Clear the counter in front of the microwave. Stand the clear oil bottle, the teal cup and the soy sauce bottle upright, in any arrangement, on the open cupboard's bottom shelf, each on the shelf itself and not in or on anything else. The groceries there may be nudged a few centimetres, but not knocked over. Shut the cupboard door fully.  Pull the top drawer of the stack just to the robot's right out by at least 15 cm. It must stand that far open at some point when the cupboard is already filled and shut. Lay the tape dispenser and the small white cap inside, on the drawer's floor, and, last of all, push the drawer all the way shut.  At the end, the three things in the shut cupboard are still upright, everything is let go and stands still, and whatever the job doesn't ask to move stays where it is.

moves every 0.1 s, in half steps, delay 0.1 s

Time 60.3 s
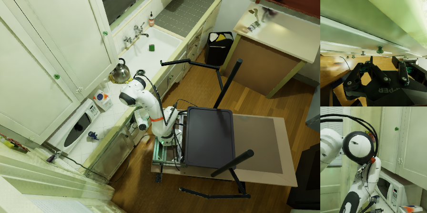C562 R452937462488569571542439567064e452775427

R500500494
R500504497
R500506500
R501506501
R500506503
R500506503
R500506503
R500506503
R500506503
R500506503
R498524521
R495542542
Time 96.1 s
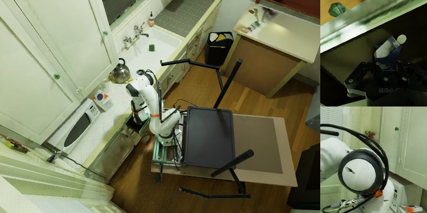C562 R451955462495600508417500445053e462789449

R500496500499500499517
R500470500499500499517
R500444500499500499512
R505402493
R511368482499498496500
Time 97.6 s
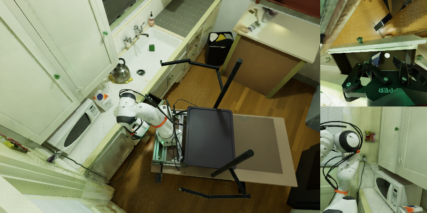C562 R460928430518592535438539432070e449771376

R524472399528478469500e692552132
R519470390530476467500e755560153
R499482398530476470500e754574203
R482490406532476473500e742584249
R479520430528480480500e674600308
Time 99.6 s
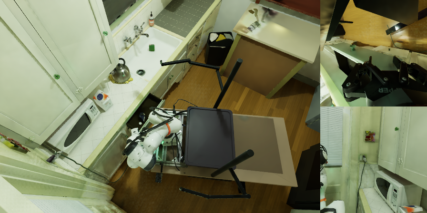C562 R462946414529579555457562434070e468801322

hold
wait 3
R488498505
R477498513501498501500
R455498528505494506500
R436498542507490510500
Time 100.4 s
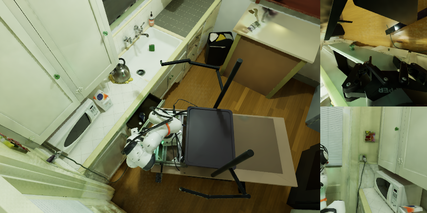C562 R460946414527579555457561433070e466802323

R421498556512486513500
R405498568513480518500
R392498575516478521500e467558508
R388500579517478522500
R386500577517478522500
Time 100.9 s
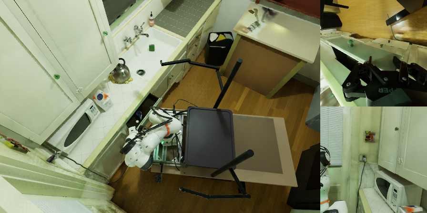C562 R448946422514578561457560433070e462807324

R386498577517476522500
R393498573518478519500
R398498569518480519500
R412500558514484515500
R426500549511486512500
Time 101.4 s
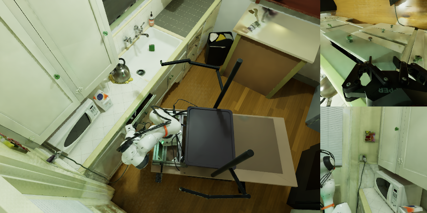C562 R433946432498574568457561433070e456814328

R440500541508490506500
R449498533506492503500
R456498529504494502500
R459498527504494502500
R462498524
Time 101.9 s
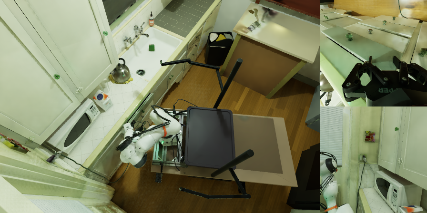C562 R427946435494572569457561433070e453818330

R462498524
R462498524
R462498524
R465498521
R471498519
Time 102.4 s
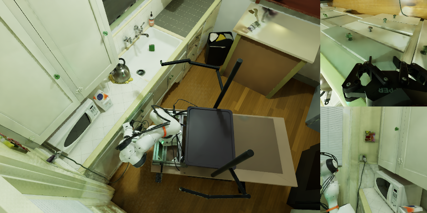C562 R424946437493571570457561433070e452819331

R474498516
R478498515
R478498515
R478498515
R480498513
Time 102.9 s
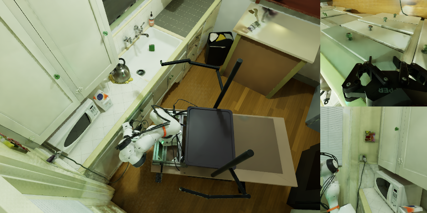C562 R423946438493571570458561433070e451819331

R484498509
R493500504
R493500504
R493500504
R493500504
R493500504
R493500504
R493500504
R493500504
R493500504
R493500504
R508492488500500500518
R524486473500500500518
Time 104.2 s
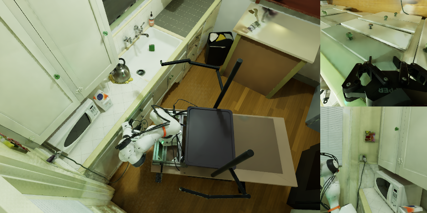C562 R422946439493571570458562433077e453819330

R545468448497502497515
R568454424496506493506
R581432407492512488500e627412414
R585418398489518485500
R581420407488518487500
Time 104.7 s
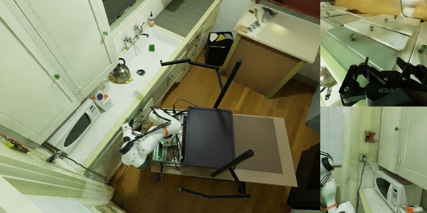C562 R426938430497572570460563433088e463814323

R577430421486518488500
R567454449489516491500
R557472470492514494500
R547486484494512497500
R540492488494510497500
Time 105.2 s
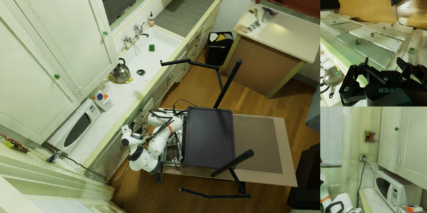C562 R430931423502574568460563433088e476805317

R539496486494510497500
R536498483494510497500
R530498483496508498500
R521496484
R512496489
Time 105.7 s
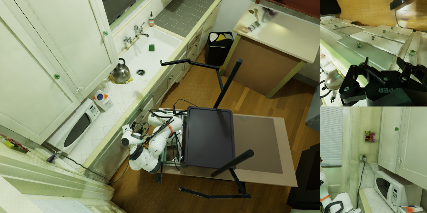C562 R435931422506575566458562433088e477803317

R506498495
hold
R497500503
R496502504
R496502504
